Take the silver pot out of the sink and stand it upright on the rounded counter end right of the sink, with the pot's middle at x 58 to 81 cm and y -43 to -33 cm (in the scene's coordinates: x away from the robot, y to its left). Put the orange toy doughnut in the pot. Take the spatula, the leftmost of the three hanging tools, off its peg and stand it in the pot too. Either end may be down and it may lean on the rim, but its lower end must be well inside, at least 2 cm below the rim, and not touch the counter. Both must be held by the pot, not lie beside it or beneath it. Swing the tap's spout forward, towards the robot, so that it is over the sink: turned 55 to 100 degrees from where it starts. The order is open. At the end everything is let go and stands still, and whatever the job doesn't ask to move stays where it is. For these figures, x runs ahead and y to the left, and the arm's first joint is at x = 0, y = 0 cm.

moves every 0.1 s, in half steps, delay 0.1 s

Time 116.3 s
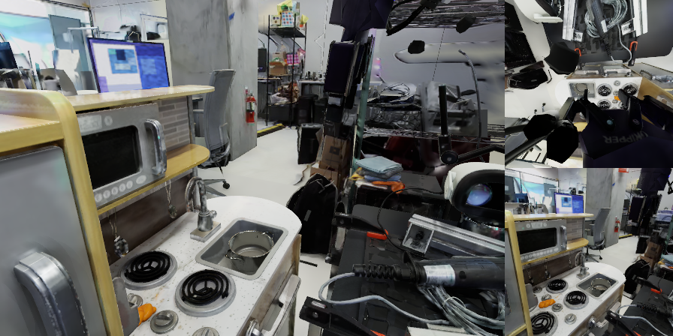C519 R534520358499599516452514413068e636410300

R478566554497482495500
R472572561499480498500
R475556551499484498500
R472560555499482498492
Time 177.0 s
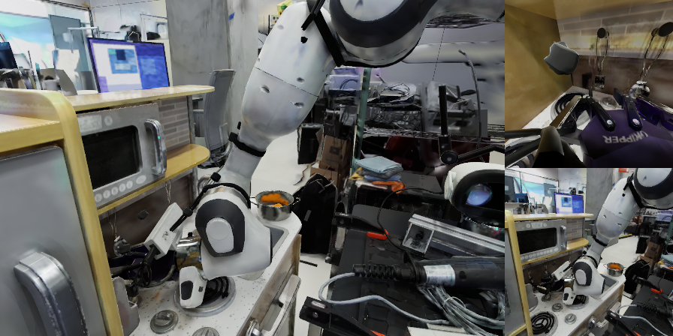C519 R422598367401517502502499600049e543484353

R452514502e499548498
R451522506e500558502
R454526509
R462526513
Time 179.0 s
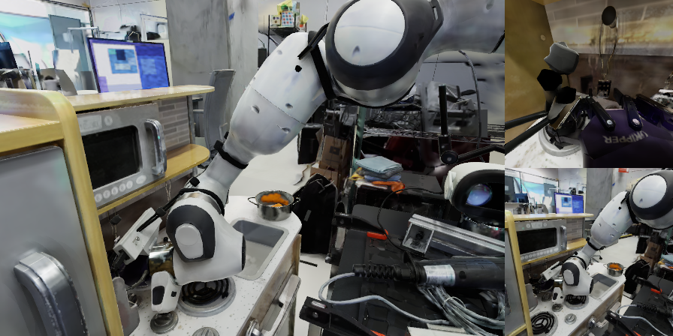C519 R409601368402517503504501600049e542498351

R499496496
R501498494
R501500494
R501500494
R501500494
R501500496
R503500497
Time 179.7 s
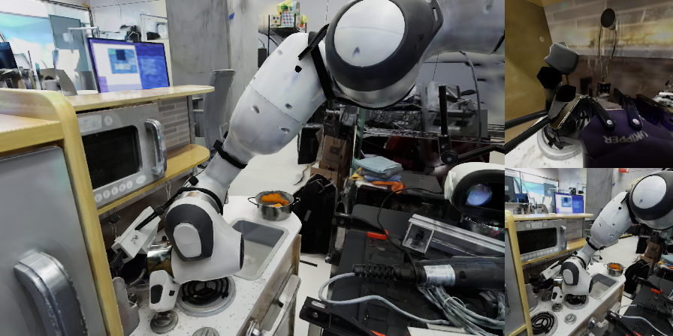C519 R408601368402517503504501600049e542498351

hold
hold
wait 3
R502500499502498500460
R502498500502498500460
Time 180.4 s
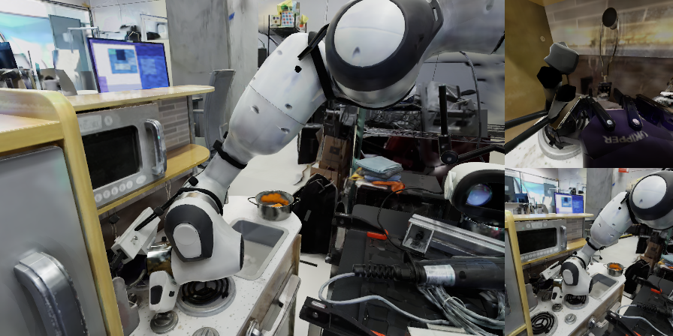C519 R409601368402517503503501600048e542498351

R502498500502498500460
R500496500500500500464
R500496500500500500472
R500496500500500500472
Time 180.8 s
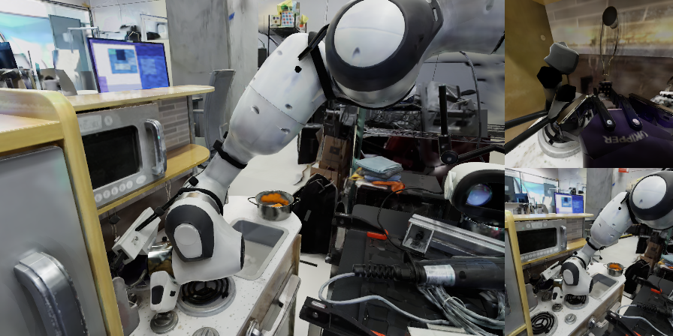C519 R409601368402517503503500600029e542498351

R500496500500500500472
R500496500
hold
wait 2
R500488500
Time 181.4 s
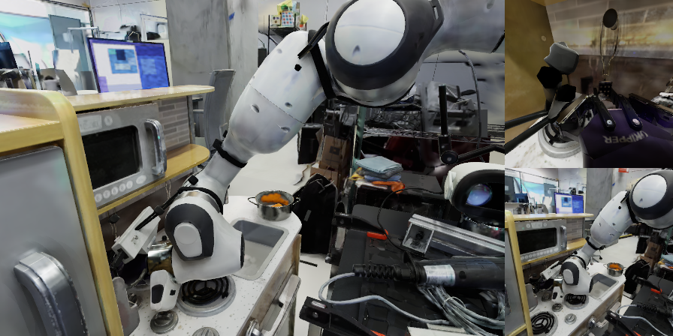C519 R409601368402518503503500600029e542497351

R499478498
R499466498
R499460498
R500470500
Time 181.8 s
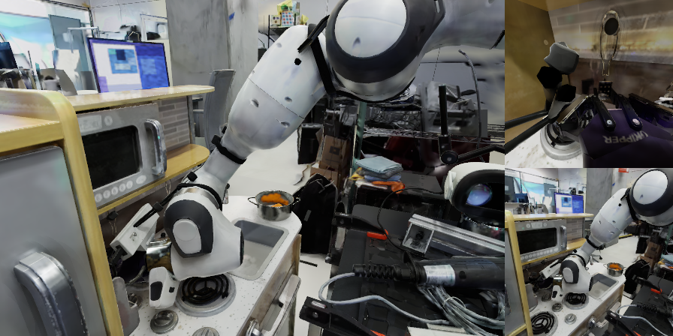C519 R408598367402517502502499600028e542495351

R503482503
R505494503
R505500503
R503502505
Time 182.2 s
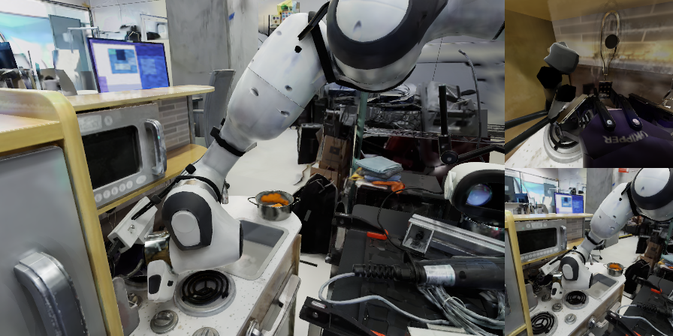C519 R408595366402517501501499600029e542492352

R500500506
R500498506
R500498506
R499498504
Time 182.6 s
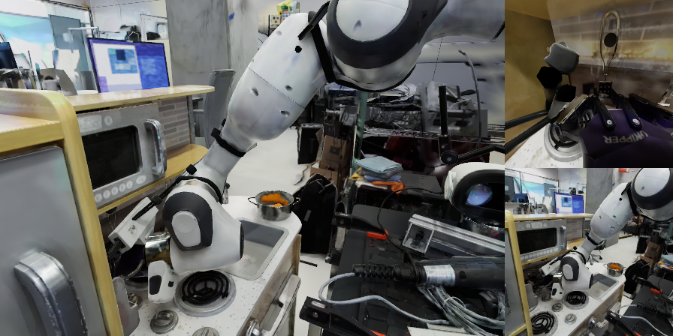C519 R409595367402518502502500600029e542492352

hold
hold
hold
hold
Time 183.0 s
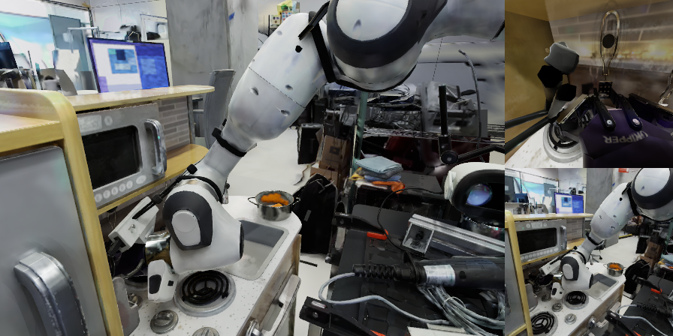C519 R409595367402517503503500600028e542492352

hold
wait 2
R504502499
R509502496
R517500496
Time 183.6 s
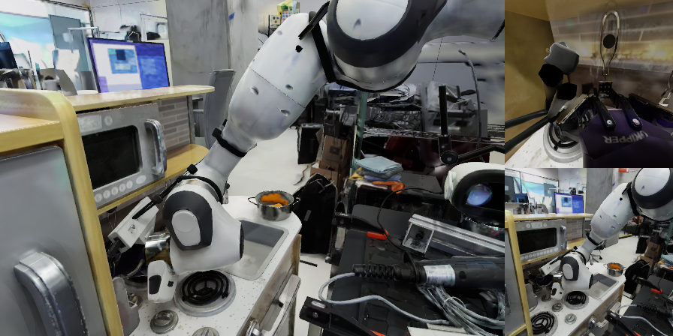C519 R409595367402518503503500600028e542491352

R524498496
R540496496
R555496495e523464541
R575494497499500496490e531444549
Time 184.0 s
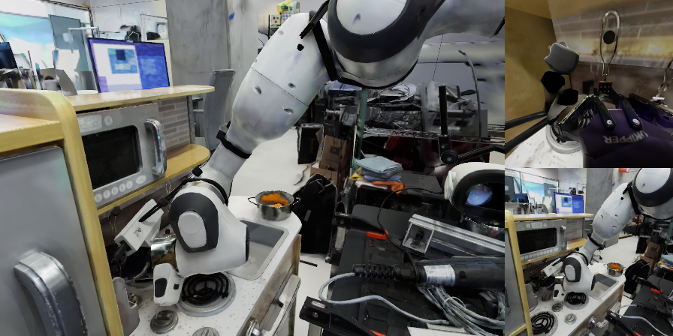C519 R412596366402518503503500600028e543489354

R591494499501498490490
R591490500499498487490
R595484500501496482490
R598482498500496475490
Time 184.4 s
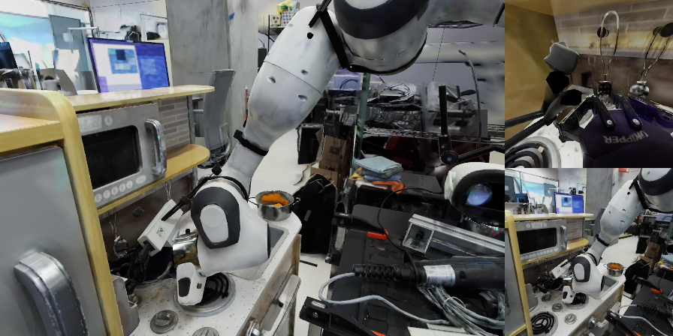C519 R425598368403524504504500600028e548481361

R601482499499496471490
R582484500499498473490
R582482509499498473490
R586484518499500473490e531424508
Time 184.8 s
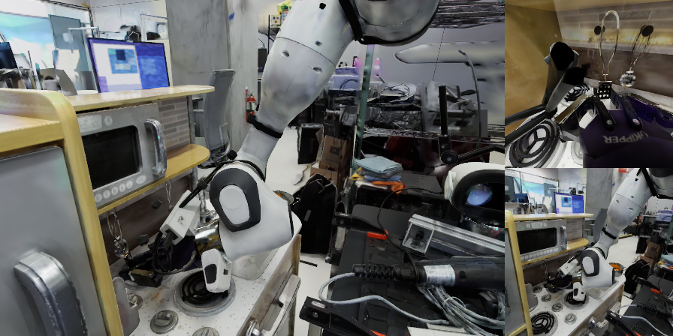C519 R437597368406535503503500600028e551472364

R597486525499500471490e533424506
R578486524500502477490
R574482533499504481490
R573480539499504481490
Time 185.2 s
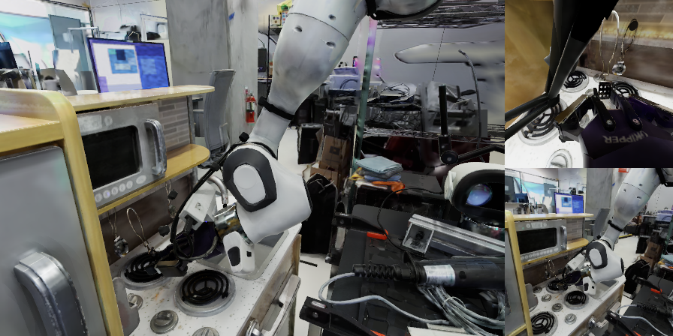C519 R450596371412547503504500600028e556462365

R576478548499506481490
R561480543498504485490
R562476549497506487490
R563474553496506484490
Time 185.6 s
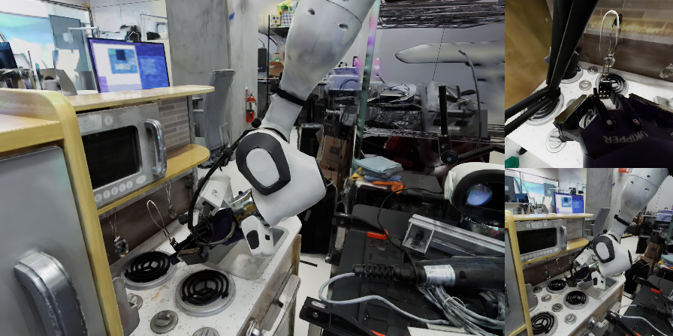C519 R459594376416553506506499600028e560456367

R570474559496506484490
R553476551495504488490
R556474554495504488490
R560474555495504486490e519458488
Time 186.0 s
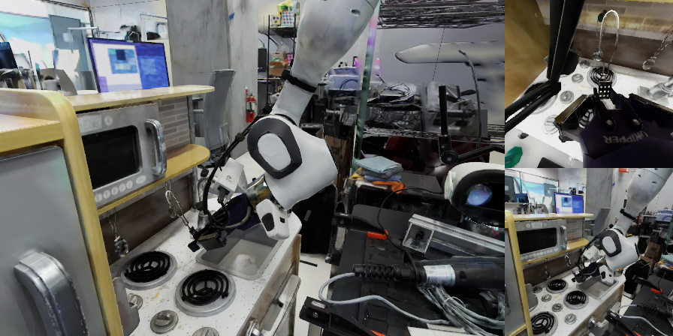C519 R468592384420559508509499600028e565451368

R567474561496506484490e522456487
R553476551497504489490
R553474553497506489490
R557476558495506486490
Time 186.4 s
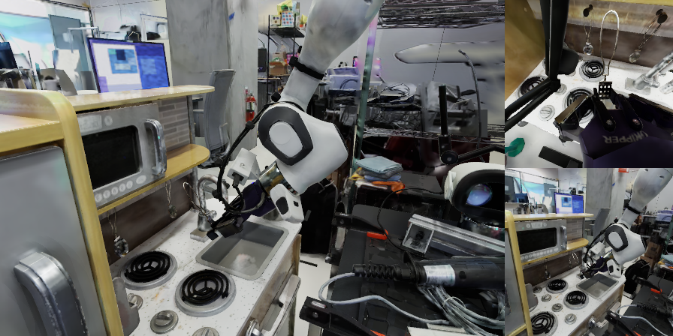C519 R477589391424564510512499599028e569447368

R566476566496506484490
R551478558497506489490
R550480562495506486490
R552486565496506484490
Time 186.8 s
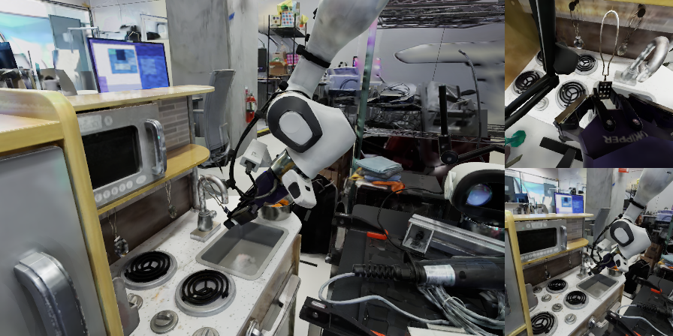C519 R486587399429569511515499599028e573443369

R553486574494508482490
R538486561495508486490
R534490571495508486490
R531496580496508484490
